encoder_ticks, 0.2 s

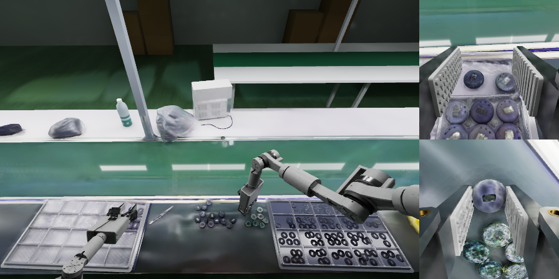R joints -51 98 69 -43 25 72 -15, 512 -159 21, 0 0 -100, 71 -71 0, 27. L joints 88 84 -42 -78 56 44 -102, 481 348 98, 83 -4 -55, -5 -100 0, 42. Torso joints 334. Base. Camera 59 1 875, 74 1 -68, 1 -100 0
1469,3158,2828,1559,2327,2866,1876,27,3051,3004,1570,1159,2682,2553,885,42,334,0,0,2048

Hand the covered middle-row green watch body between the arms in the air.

1469,3155,2825,1546,2329,2876,1882,24,3051,3004,1570,1159,2682,2553,885,45,334,0,0,2048
